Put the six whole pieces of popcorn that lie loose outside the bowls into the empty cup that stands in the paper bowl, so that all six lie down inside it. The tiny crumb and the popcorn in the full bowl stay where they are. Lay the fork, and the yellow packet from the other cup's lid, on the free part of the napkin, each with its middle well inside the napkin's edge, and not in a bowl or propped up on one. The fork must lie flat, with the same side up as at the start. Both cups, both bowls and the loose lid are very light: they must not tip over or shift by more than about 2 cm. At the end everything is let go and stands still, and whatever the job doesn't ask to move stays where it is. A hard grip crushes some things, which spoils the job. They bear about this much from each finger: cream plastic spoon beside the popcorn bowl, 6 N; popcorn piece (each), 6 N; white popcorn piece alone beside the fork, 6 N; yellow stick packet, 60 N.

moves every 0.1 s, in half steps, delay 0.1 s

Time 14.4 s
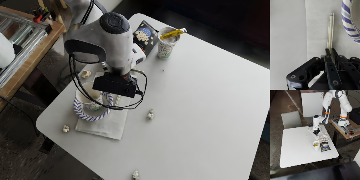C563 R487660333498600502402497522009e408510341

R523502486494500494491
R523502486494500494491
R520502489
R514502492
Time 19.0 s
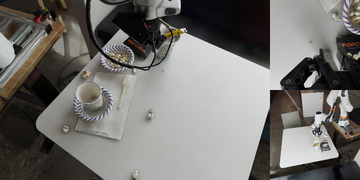C563 R517629363513599505434505575035e407504356

R556478551504538496500
R561482553507540496500
R555486547506536497500
R554490543506534497500
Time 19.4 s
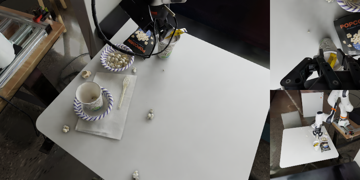C563 R524624372517598506449503586035e409505360

R548494537506530497500
R544496530503528497500
R538498524503524497500
R532500521501520499500
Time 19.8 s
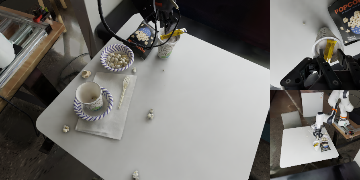C563 R530621378519598507459501591035e411507362

R524502513501514499500
R521502510500512500500
R520504509500512500500
R520502509500514500500
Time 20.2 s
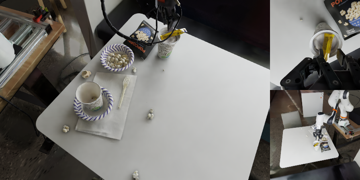C563 R533620381520598507466500594035e412509363

R520502511501514499500
R521502513501514499500
R517504509500510500500
R513506504500508500500
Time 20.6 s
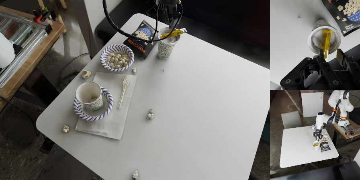C563 R535619383521597508470499595035e413509364

R510506501499506501500
R507508499
R507506499
R507506499
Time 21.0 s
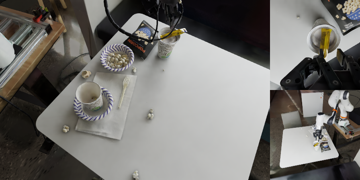C563 R535619383521598508471499596035e413510364

R506506500
R504504501
R503502500
hold
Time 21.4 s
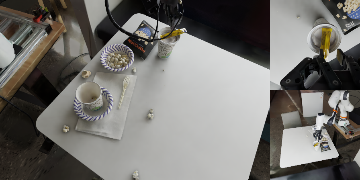C563 R536620384521598506473499596035e414510366

hold
hold
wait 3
R494518497500504500500
R492536497501508499500
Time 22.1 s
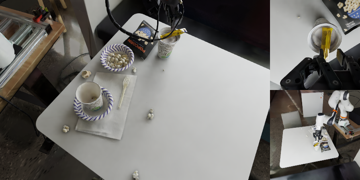C563 R536620383521598506474499596035e414511366

R492536497500506497500
R494542497500506497500
R499540499
R500536500
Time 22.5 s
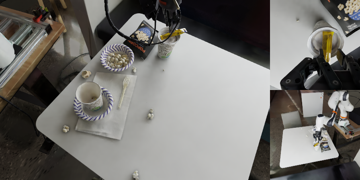C563 R536625383520598506477499597035e416512366

R500528500
R503524500
R503520500
R506520500
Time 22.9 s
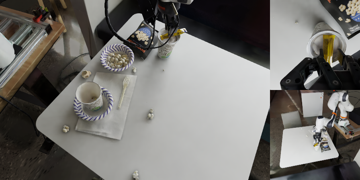C563 R535630383519598506477498597035e417514366

R506518500
R506518500
R507518501
R508512500
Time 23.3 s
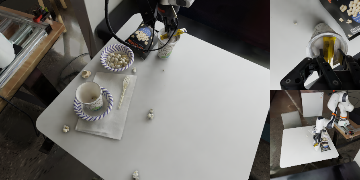C563 R535632383519598506477498597035e418515366

R508508500
R508504500497500494500
R508502500497500494500
R508500500497500494500
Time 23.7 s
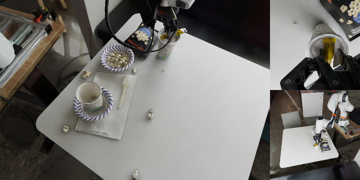C563 R535633383520598506478498597035e419516366

R504502499
R503502497
R499502496
R497502497
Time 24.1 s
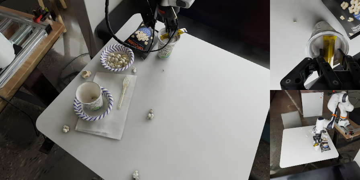C563 R537633384522597506478499597035e419516366

R497500497
R496500499
R496500499
R496500499
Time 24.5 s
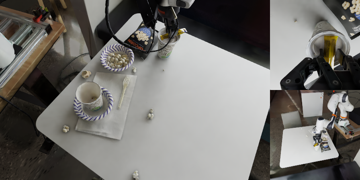C563 R537634383522597505478500597035e419516366

R496500499
hold
hold
hold
R497496500
R497496500
R497496500
R497496500
R497496500
R497496500
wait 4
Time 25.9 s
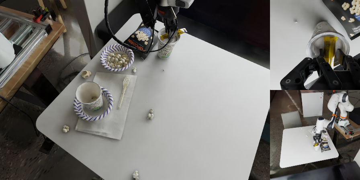C563 R536633383522597505477500597035e419516366

hold
hold
R500500500500500500465
R501500499500500500465
R501500499500500500468
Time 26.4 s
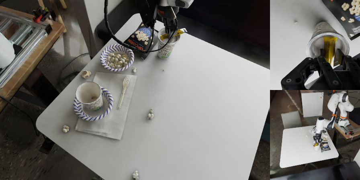C563 R536633383522597505477500597027e419516366

R501500499500500500478
R500500500500500500479
R501500501500500500479
R501500501500500500480
hold
R500472500
R499444499
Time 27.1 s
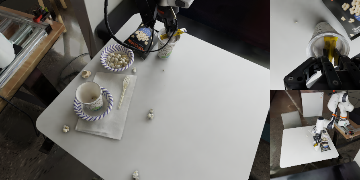C563 R536633383522597505478500597020e418515366

R472444483500504503490
R442452467500508508490
R422470461500510511490
R410492457499512513490
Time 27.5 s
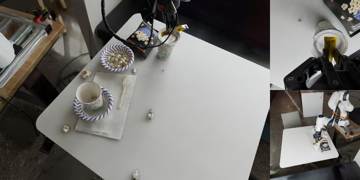C563 R534626380522597504480501598020e415511366

R404504457499512513490
R400512456499514513490
R424508468500510508490
R428510467500510508490
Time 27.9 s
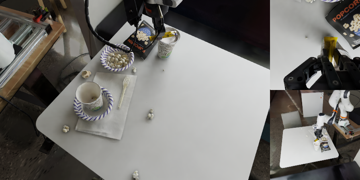C563 R522627373517599501486501599020e409505364

R428512464500510506490
R421518460499512507490
R439512470499510504490
R439516470499510504490
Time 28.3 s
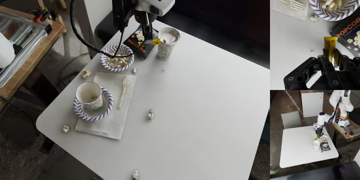C563 R512630367512599500491502600020e405502363

R438520466499510504490
R430528460499512504490
R446520469499508501490
R444520466497508503490
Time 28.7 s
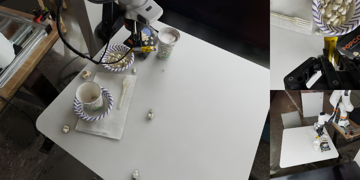C563 R502634362509600498496502600020e402500363

R439522464497510503490
R431526459496512504490
R449518469497508503490
R448518467497508503490
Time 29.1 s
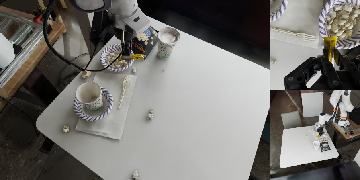C563 R493639357505600496501504600020e400499362

R445520464497510503490
R435524457496510504490
R451518467497508503490
R449522466496508501490
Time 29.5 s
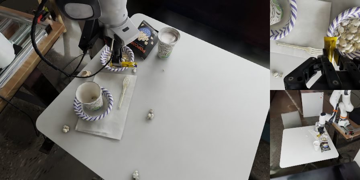C563 R484643352502600495505505600020e399498361

R449526466496508501490
R445530462496510501490
R456524470497508503490
R473528479
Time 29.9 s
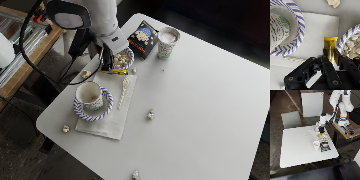C563 R475648347499600493510507599020e398498360

R490530487
R499534490
R503538492
R504538490
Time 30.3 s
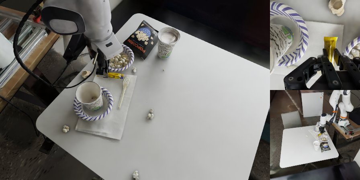C563 R471652345498600493511508599020e399498360

R507534490
R510530490
R511528492
R513526493
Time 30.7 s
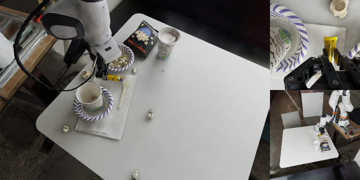C563 R470656345498600493511507599020e402500359

R516528493
R516522493
R517518492
R517512492
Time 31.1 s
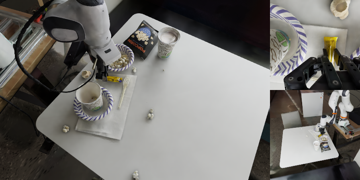C563 R469658345498600493511507599020e403501359

R518510490
R520508492
R520508492
R518508493
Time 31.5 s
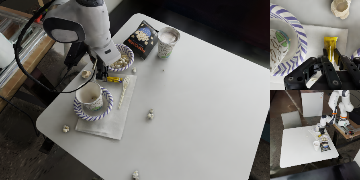C563 R469659344499600493511507599020e404502359

R514508494
R509506497
R503504500
hold
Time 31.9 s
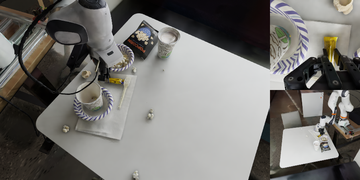C563 R471660344499600492511508599020e405503359

hold
R499496501
R499496501
R499496501
R499496501
R499496501
R499496501
R497496500
R497496500
R497496500
R497496500
R499496501
R497496500
hold
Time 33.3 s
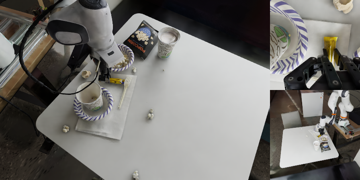C563 R472660344499600492511508599020e406503359

R496498501
R496500501
R494500500
R494500500499502501514
R496500501499502501514
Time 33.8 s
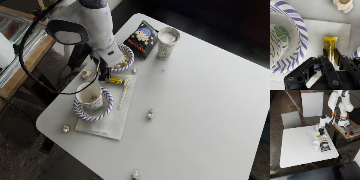C563 R472660344499600492511508599020e405503359

R497500500500502500514
R499500501500500500507
hold
hold
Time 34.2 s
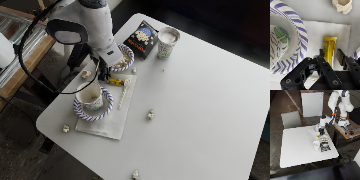C563 R471660344499600492512508599034e405503359

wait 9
R500472500
R500444500
R496402501
R490370501
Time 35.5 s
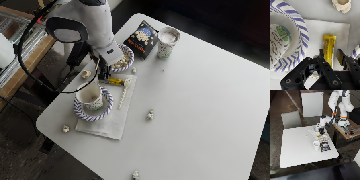C563 R472656344499600492512508599034e402501359

R460392514506502500500
R428428526510504499500
R408466535514504500500
R409502533513504501500
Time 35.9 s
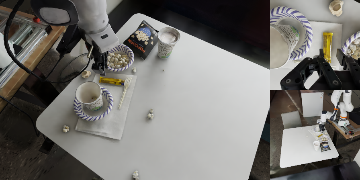C563 R468642344500600492514508599034e390493360

R429516528511502500500
R452522522511502497500
R467522518510500496500
R479520515507500496500
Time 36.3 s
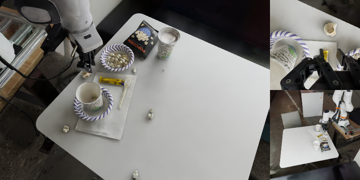C563 R456644348498600496516504599034e384490361

R489512511507500496500
R493510510506500497518
R497510508506500497518
R497510508504500496516
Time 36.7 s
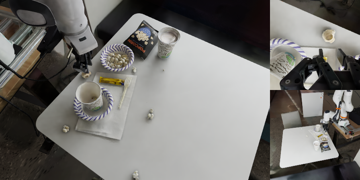C563 R453646349498600498517503598041e384490361

R494512508506500494506
R494514508507500496500
R497512506506500497500
R504508504
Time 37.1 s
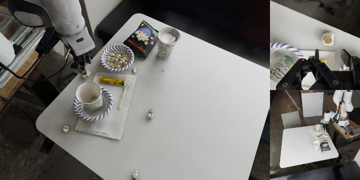C563 R451647350499600499518501598052e384490361

R508506503
R510506504
R510506504
R510506504
R507506501
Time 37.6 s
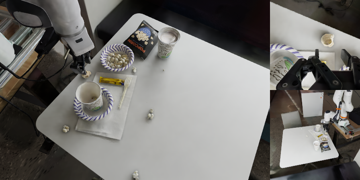C563 R451648350499600499518501598052e384491361

R506506500
R503506500
R503504500
hold
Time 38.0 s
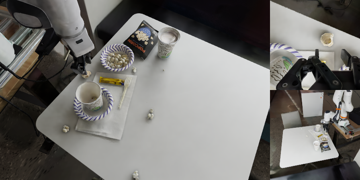C563 R451648350500600500517500598052e385491361

hold
R504498499
R504498499
R504498499
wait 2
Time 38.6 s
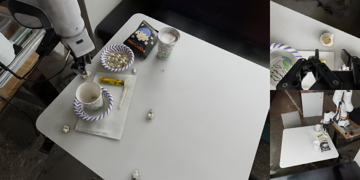C563 R451648350500600500517500598052e385491361

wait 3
R486516503
R475532506
R476532504
R475538506
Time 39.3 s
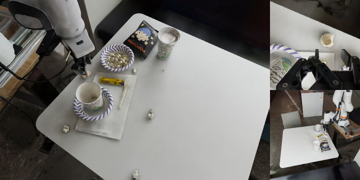C563 R450650351499600501517499598052e387492360

R479538504
R479536504
R483528503
R487524501
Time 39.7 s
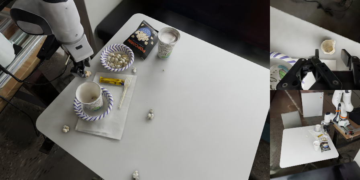C563 R448655351499600501517499598052e391494360

R491520503
R493518501
R496518501
R496518501
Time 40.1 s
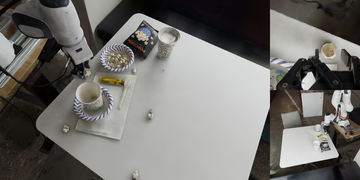C563 R447659351499600501517499598052e394495359

R497520500
R499514501
R500508500
R501504499
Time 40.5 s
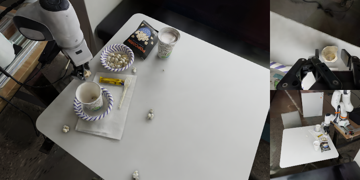C563 R446661351499600501517499598052e397497359

hold
hold
hold
hold
hold
